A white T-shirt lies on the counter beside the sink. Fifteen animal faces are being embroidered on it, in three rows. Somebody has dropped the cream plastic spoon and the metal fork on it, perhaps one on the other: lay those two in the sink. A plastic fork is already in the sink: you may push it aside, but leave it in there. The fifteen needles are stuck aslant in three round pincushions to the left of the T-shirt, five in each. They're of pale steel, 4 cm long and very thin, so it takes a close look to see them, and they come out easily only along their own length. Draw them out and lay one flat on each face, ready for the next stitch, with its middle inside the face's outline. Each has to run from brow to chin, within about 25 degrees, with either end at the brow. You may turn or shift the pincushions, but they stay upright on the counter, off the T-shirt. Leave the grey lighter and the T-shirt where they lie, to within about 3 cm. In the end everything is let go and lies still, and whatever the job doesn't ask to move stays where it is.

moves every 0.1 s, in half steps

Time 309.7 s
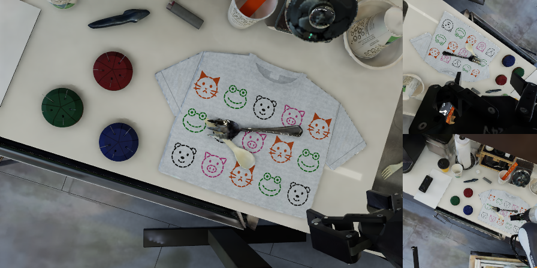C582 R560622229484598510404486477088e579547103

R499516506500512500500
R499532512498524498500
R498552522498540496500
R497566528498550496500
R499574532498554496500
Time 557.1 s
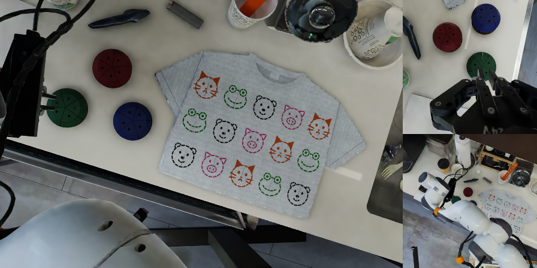C582 R459687265539592497489502401017e519589194

R489520493496492498500
R489520493496492498500
R489518493496494498500
R492514497
R496506500
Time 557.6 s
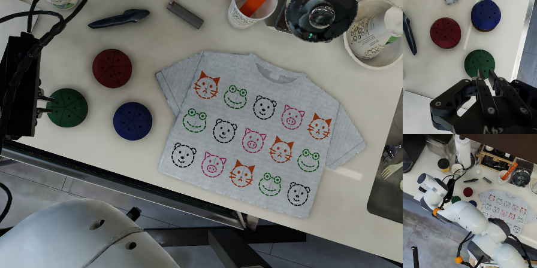C582 R457690264540591497493500400017e518591194

hold
hold
R502496500
hold
R500500496
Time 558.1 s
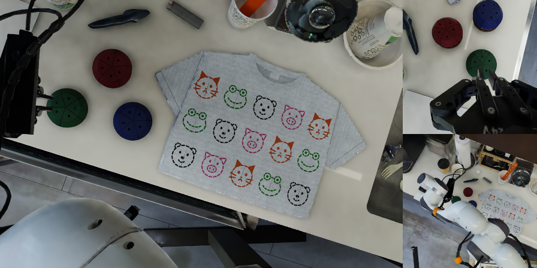C582 R457690265541591497493500400017e517592194

R501500494
R501500494
R500500496
hold
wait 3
R522506498
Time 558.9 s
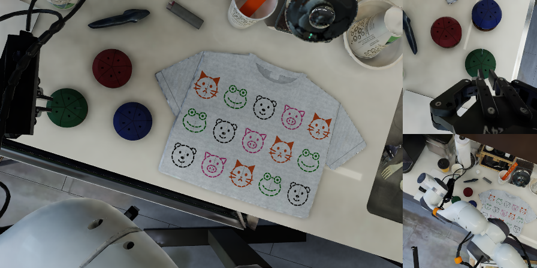C582 R457690265541591497493500400017e518592194

R543514496
R553522495
R551526497
R545522496
R537518495
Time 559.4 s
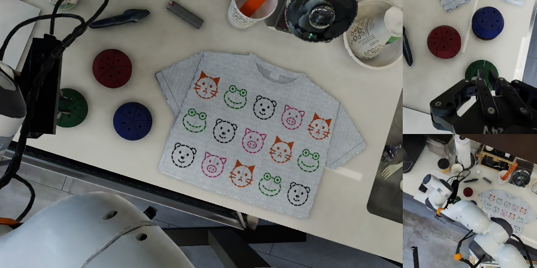C582 R465695265542591495492498400017e520589194

R528514497
R522510496
R518508498504498504500
R516508499504498504500
R516508499506498505500
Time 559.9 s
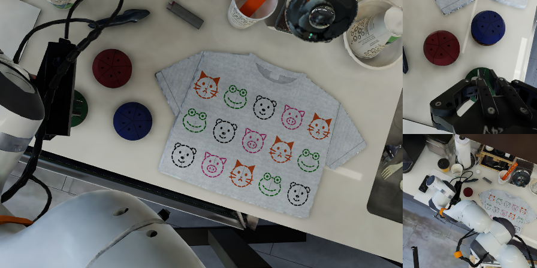C582 R469697264542591495492498400017e522586194

R514506501506498505500
R510504501504498502500
R506500503
R502498502506498503500
R500498504506498503500
R500498504506498503500
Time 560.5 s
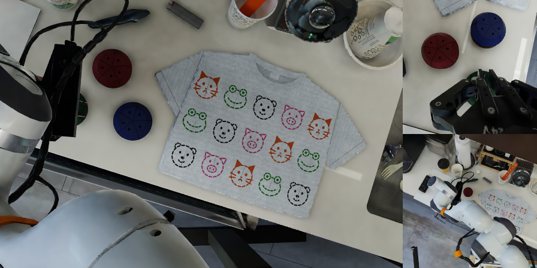C582 R471698263542591495492498400017e522585194

R500498504506498503500
R502498504
hold
hold
hold
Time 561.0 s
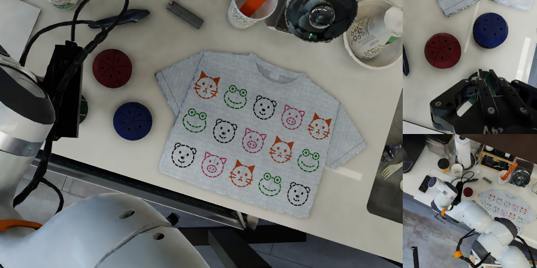C582 R471698264541591497493500400017e523583194

hold
hold
hold
hold
R498500502500500502483
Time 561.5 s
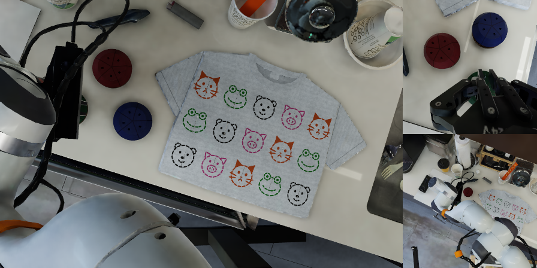C582 R471698264541591497493500400015e523583194

R498502502500500500483
R500502500500500500486
R500500500
R506492499
R514484495
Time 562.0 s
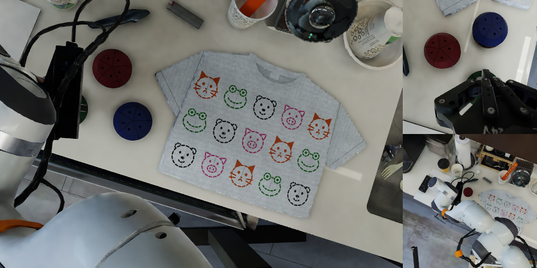C582 R471698264541591497492500400002e524582194

R523474492
R529466491
R537454489500504502498
R545444488500508502498
R561450489499524508498
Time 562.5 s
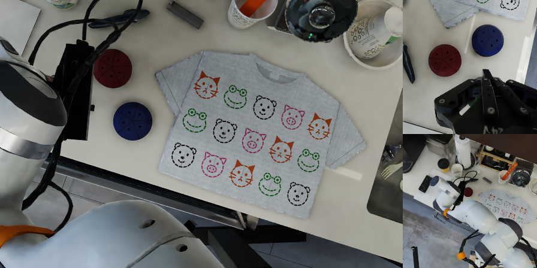C582 R476691264540591497490501401002e528576193

R573458489499538512498
R584478485501548516498
R590490486501552516498
R592500484503554516498
R590502484505556516498
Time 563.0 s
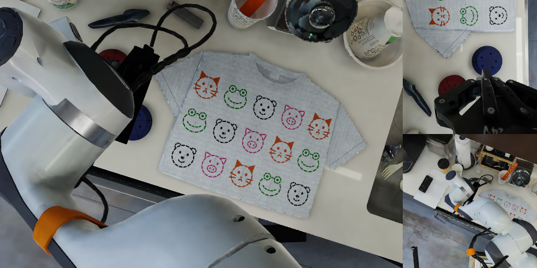C582 R491689264531594488461501408002e538567192

R588504484507556517498
R586502484507556515498
R586502484509556515498
R584502485509556515498
R584502485511556513498
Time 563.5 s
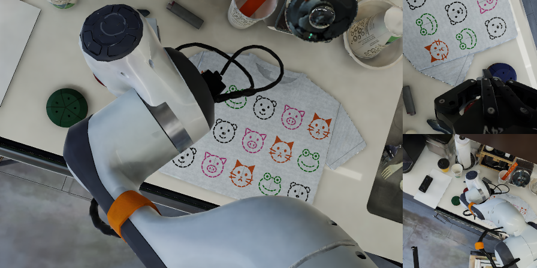C582 R507691264519597485434501424002e546560189

R585502488511558513498
R583500489511558511498
R583500491513558511498
R583500493513556511498
R583500493513556509498
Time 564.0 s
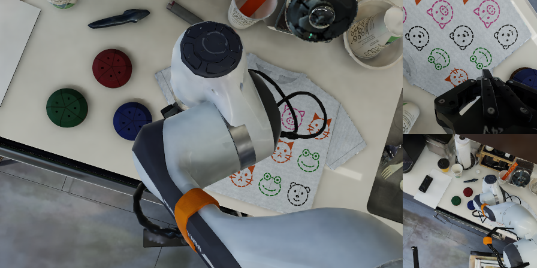C582 R525693264507599489410502456002e554554185

R583500493513556509498
R583500495515556507498
R583500497515558507498
R582500499516558505498
R582500499516558503498
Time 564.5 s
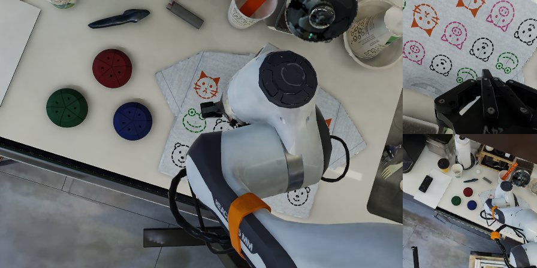C582 R542696263502600497401502490002e560550182

R584500502516556503498
R582504501516556501498
R576504503514552501498
R558502503510540501498
R544510504508530503498
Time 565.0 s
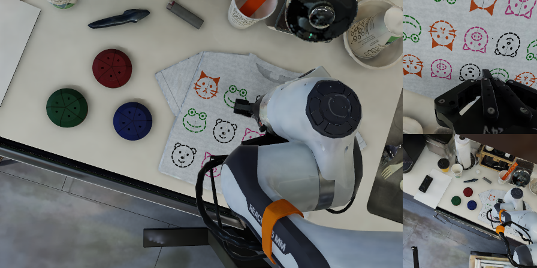C582 R557698263503600505402502520002e562549181

R532516507506522503498
R527520508506518501498
R525522510504514500498
R521524512504512500498
R519524514502510500498
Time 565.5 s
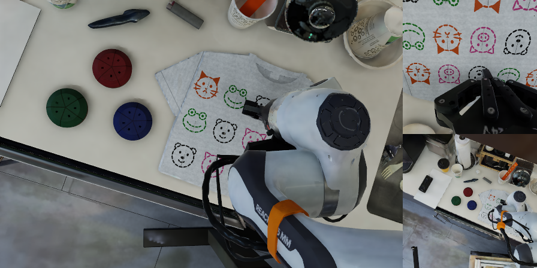C582 R561701262503600507404500529002e563550182

R515518515502508500498
R513518515
R511520517
R511522515
R509520515
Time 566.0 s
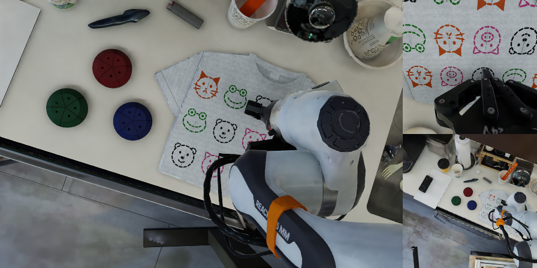C582 R562703262503600508405500531002e563551184

R507516517
R503510516
R502508518
R502506518
R502506518
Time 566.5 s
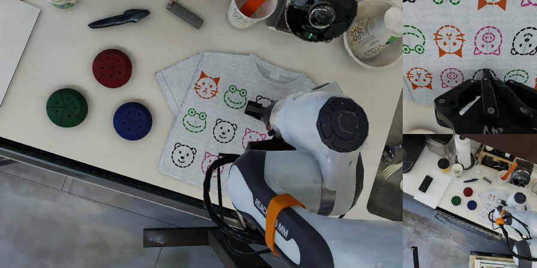C582 R563704262503600508405500532002e562552185

R503506516
R503504514
R501504510
R501502506
hold
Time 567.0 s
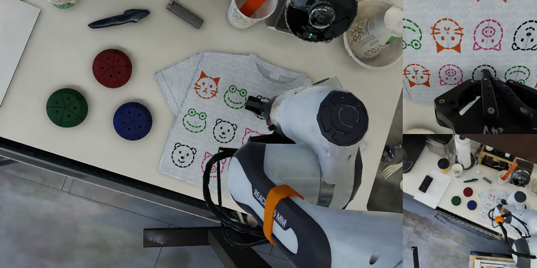C582 R563705264503600508405500532002e562553187

hold
R498498496
R498498496
R498498496
R500498496
R500498496
R500498496
R500498496
R500498496500500500515
R500498496500500500515
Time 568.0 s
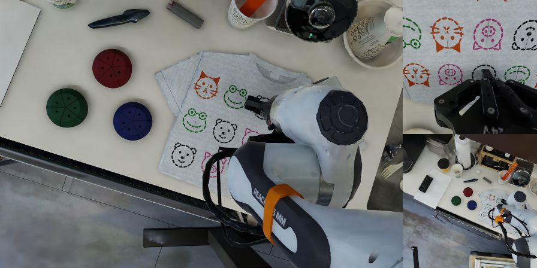C582 R563705264503600508405500532008e562553187

R500498496500500500513
R500498496
R499476494498500500540
R499454492498500500540
R494412477496500500540
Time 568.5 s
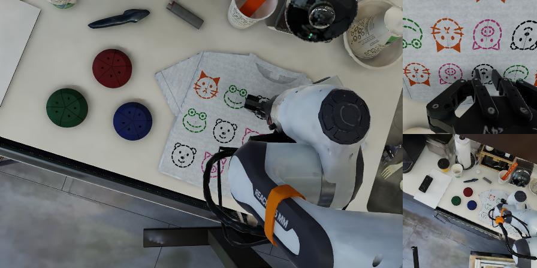C582 R563703264503600508405500532033e563551184

R489376463496500500540
R483350446494502501540
R480336434492502503540
R480336432490502503533
R484342432490504503524
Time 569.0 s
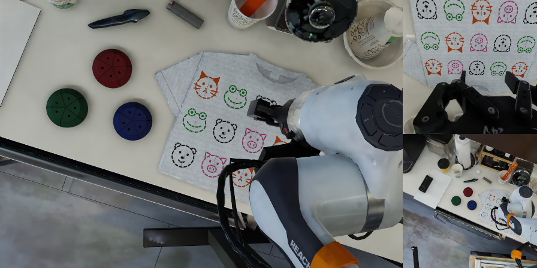C582 R560677257500600502405500530078e570541164

R491390449494504501515
R497436466498504500506
R502476480
R505500488498504496500
R505506494499504494500
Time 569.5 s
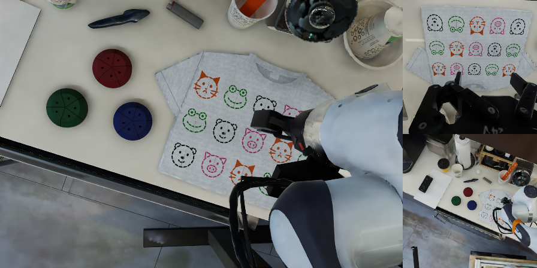C582 R558666252498600501405498530088e575538151

R504504498499504494500
R504502500499504494500
hold
hold
hold
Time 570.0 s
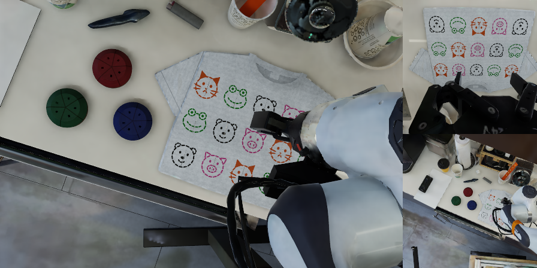C582 R559666252500600500405500532088e575538152

R502500504
R502500504
R502500504
R500500504
R500500504
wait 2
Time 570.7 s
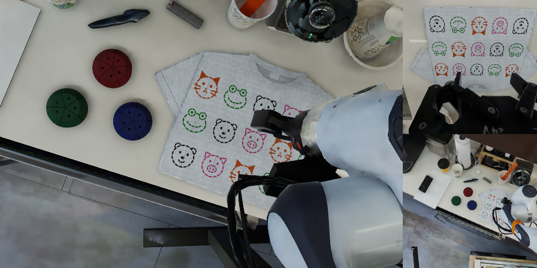C582 R559666252500600500405500532088e575538152

hold
hold
hold
hold
hold
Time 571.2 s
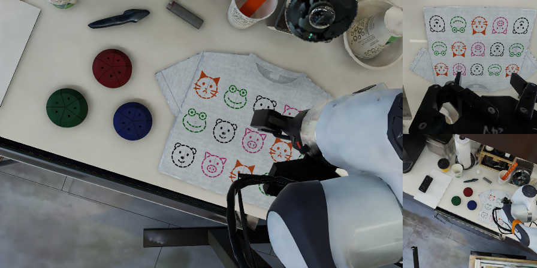C582 R559666252501600500405501532088e575538152

done
